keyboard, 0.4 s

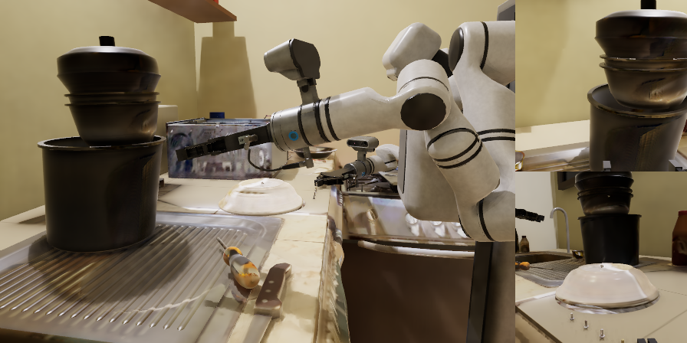R 176 246 1134, -80 12 -59, -59 0 80, 5. L -94 80 612, -87 25 43, 45 -1 90, 62. Camera 262, 0 18 98, 100 1 0

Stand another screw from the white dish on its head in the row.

R> f6 i1 x4
